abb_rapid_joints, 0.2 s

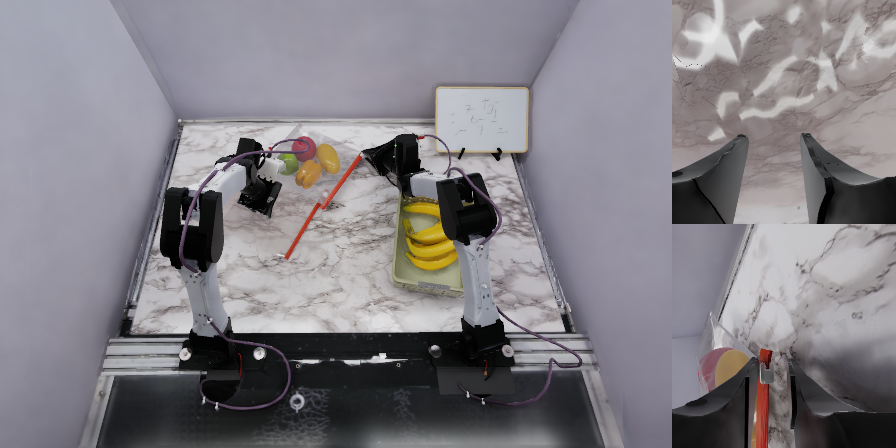R joints 16 139 91 25 -7 69, 599 -84 35, 84 35 -41, -25 -43 -87, 24. L joints -8 115 80 -37 9 17, 404 242 21, 28 -18 -94, -45 -89 4, 41. Camera -163 41 951, 49 -1 -87, -1 -100 1
T_ROB_R: MoveAbsJ [15.6,139.2,90.5,24.6,-6.7,69.2], vmax, fine, tool0;
T_ROB_R: g_MoveTo 24.3;
T_ROB_L: MoveAbsJ [-7.5,115.1,79.7,-37.1,9.4,17.4], vmax, fine, tool0;
T_ROB_L: g_MoveTo 41.4;

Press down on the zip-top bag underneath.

T_ROB_R: MoveAbsJ [16.4,138.4,89.3,25.1,-5.6,69.4], vmax, fine, tool0;
T_ROB_R: g_MoveTo 24.4;
T_ROB_L: MoveAbsJ [-7.5,116.5,80.2,-36.0,9.3,16.9], vmax, fine, tool0;
